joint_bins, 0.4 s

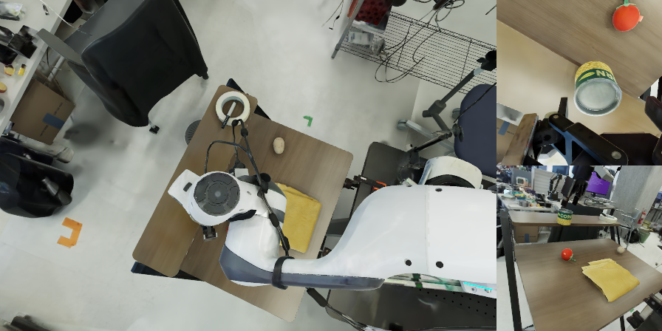R joints 10 48 3 -78 2 139 -22, 770 179 211, 18 11 -98, -52 85 0, 90. Camera 643 166 949, 9 -21 -97, -92 -38 0

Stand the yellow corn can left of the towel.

128 130 128 132 128 126 130 255
